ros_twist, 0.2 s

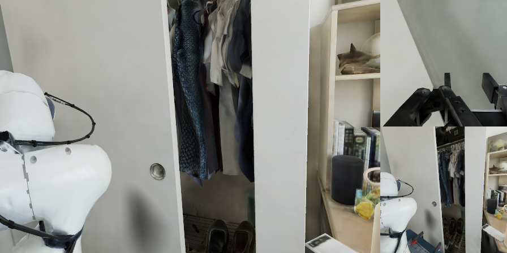R 276 858 243, 65 39 -65, -12 90 42, 47. Camera -150 -413 481, 83 53 -17, 53 -85 -7

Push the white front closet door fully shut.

twist: {linear: {x: 0.052, y: 0.005, z: -0.001}, angular: {x: 0.00, y: 0.00, z: 0.00}}
gripper: {position: 0.006}
